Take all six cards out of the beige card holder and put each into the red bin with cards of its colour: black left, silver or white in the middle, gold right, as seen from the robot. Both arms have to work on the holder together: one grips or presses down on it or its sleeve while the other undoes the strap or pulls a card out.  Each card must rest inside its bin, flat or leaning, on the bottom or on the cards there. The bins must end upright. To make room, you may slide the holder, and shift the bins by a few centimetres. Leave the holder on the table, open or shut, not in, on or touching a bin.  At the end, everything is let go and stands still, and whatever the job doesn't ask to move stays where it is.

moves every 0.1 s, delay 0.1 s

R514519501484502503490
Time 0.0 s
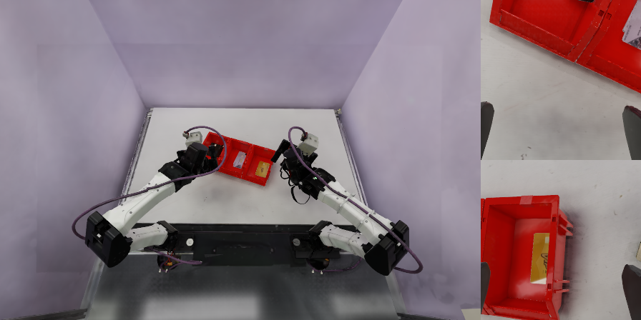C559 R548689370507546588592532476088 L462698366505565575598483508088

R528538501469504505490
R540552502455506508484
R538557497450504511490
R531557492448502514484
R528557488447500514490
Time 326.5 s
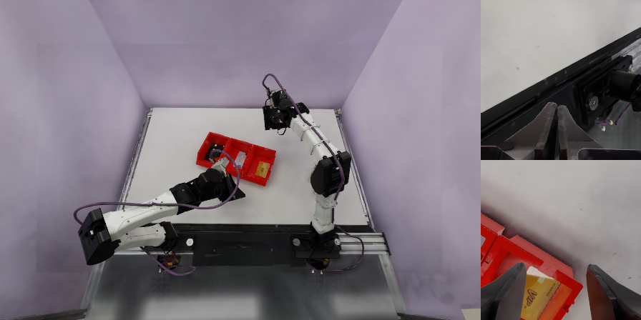C559 R538694410485578560598505517039 L503700332572555542565426486000

R583524453491530498484
R578526449492530498490
R573529444492530498484
R569531442493530498490
R562536438492530498488
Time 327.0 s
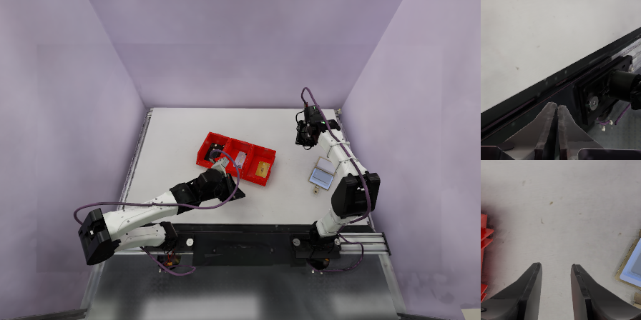C559 R570700390506584555598505482016 L503700332572555542565426486000

R559540435492531498494
R550546445493525498491
R543550456494519498500
R536554471495511498500
R531556481496506498500
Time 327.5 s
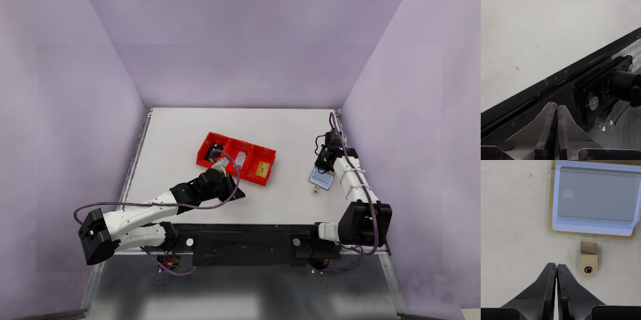C559 R590713367521586546588503453000 L503700332572555542565426486000

R521549491496502498500
R512541498
R504526503
R501520502
R501517498495500500500
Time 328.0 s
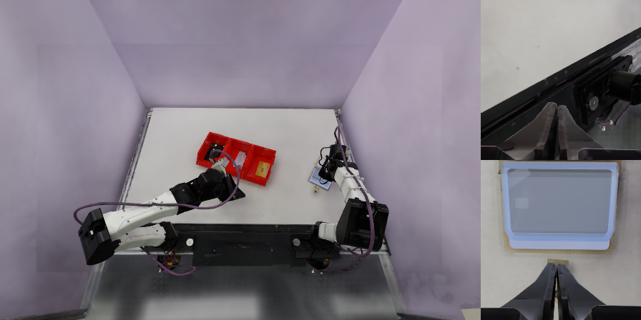C559 R597724365525585546586502450000 L503700332572555542565426486000

R501517496494500500500
R500518493493500501500
R500519492492500501500
R499517491492501501500
R499511493495501500500
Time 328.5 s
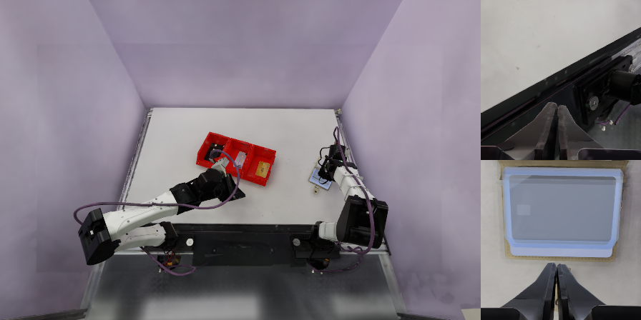C559 R597727365524586545587502450000 L503700332572555542565426486000

R500504496
R501501497
R501499498
R501499498
R501499499
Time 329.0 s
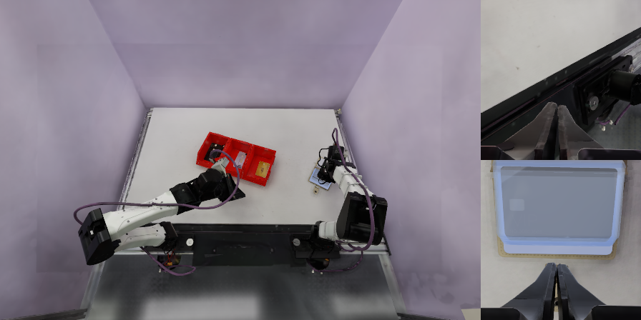C559 R597729364524587543587501450000 L503700332572555542565426486000

hold
hold
hold
hold
hold
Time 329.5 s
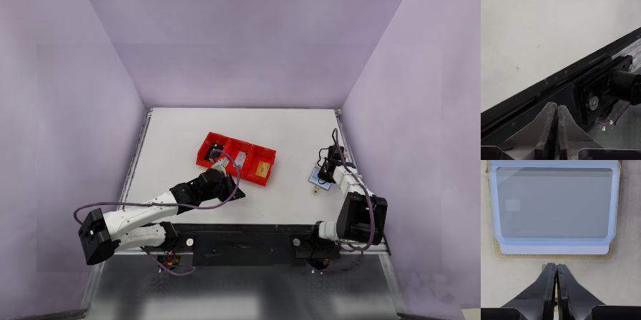C559 R598729364525587542586500449000 L503700332572555542565426486000

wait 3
R500504502
R500508503
R501511504
R501511504
R501511505
R502511506
